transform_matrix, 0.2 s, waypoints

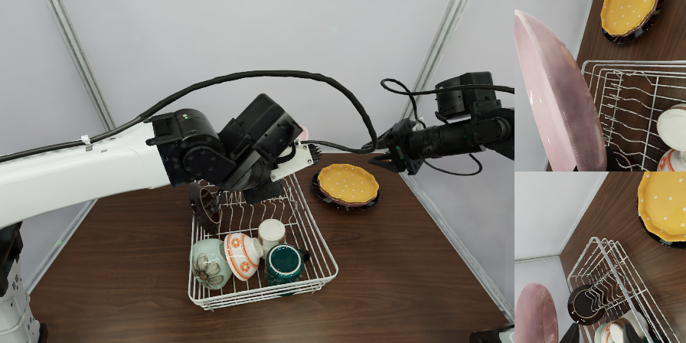R 357 -258 272, 59 54 -60, -35 -50 -79, 32. L 281 -19 276, 72 -30 -63, -70 -29 -65, 9. Camera -87 5 582, 77 0 -63, 0 -100 0
right matrix: 0.730 -0.352 0.585 0.357 -0.675 -0.500 0.542 -0.258 0.102 -0.791 -0.603 0.272; gripper: 0.032
left matrix: -0.016 -0.698 0.716 0.281 -0.908 -0.290 -0.303 -0.019 0.419 -0.655 -0.629 0.276; gripper: 0.009

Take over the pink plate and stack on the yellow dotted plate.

right matrix: 0.835 -0.330 0.441 0.317 -0.550 -0.551 0.628 -0.239 0.036 -0.766 -0.642 0.266; gripper: 0.033
left matrix: -0.086 -0.640 0.764 0.280 -0.969 -0.123 -0.212 -0.020 0.230 -0.759 -0.609 0.261; gripper: 0.000
